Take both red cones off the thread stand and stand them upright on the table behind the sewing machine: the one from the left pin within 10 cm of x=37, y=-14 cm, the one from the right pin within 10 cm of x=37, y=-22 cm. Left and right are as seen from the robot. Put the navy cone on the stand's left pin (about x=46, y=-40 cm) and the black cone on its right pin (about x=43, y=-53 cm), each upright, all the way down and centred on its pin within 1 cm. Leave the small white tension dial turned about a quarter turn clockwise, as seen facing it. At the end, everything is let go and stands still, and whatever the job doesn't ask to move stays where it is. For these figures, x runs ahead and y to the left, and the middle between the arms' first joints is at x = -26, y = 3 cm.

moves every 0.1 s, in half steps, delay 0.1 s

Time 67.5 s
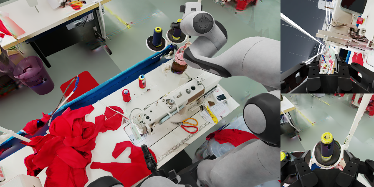C562 R561661439501567574600500499070e595593289 L511708294459494591520597516030e499599232

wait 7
R500496500e502500498
R497478494504496498500e507496489
R496454486506494495500e517494476
R497426476509492493500e534490458
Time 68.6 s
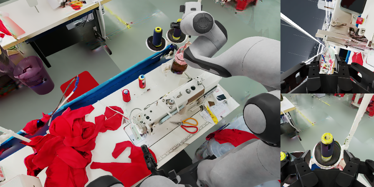C562 R561659439501566575600498500070e596593289 L511708294459494591520597516030e499600232

R502402462509488493500e554488444
R508392449510488497500e579488433
R518398440506486499500e603494434
R523422439502482500500e623502444
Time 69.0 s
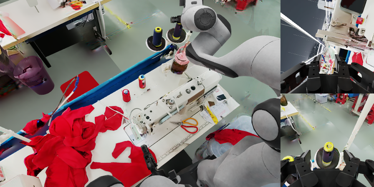C562 R560645437500561579600494504070e601592284 L511708294459494591520597516030e499599232

R526458441496480502500e637512463
R520500447489478505500e643524486
R511542453483474506500e644534508
R499578456477472507500e640544527
